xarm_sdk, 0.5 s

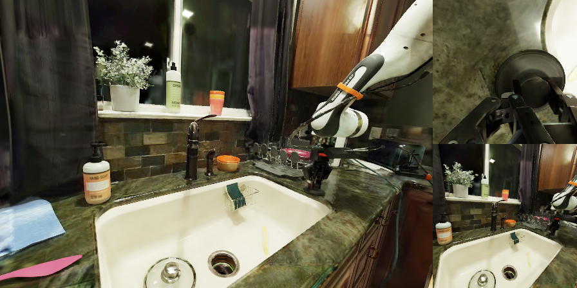R 447 -129 24, -2 1 -100, 27 96 0, 34. Camera 100 608 309, 82 -54 -19, -53 -84 7
arm.set_servo_cartesian([447.0, -129.2, 24.0, 179.9, -1.5, 164.3])
arm.set_gripper_position(329)

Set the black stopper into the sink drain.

arm.set_servo_cartesian([446.0, -130.1, 22.8, 180.1, -2.2, 164.3])
arm.set_gripper_position(1)
